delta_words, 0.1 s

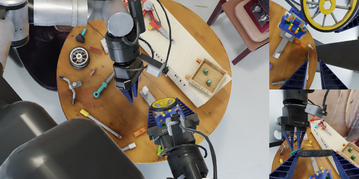R 85 993 116, -28 40 87, 95 1 30, 80. L -2 1055 145, 20 70 -69, -39 -58 -71, 28. Camera 1312, 0 99 16, 100 0 0

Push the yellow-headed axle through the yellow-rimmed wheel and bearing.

R right 0 tipaway 0 close 40 L left 15 down 13 near 4 tipaway 3 cw 1 tipleft 1 close 1
